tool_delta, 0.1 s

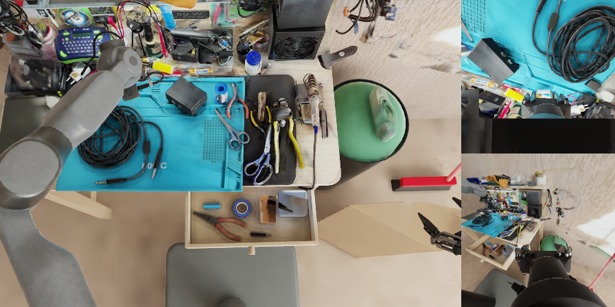R 464 865 129, -32 58 75, 92 -1 39, 89. L -294 1043 528, -13 94 32, -93 0 -36, 48. Camera 1074, 0 96 28, 100 0 0

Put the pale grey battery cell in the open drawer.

L511497452500500500456
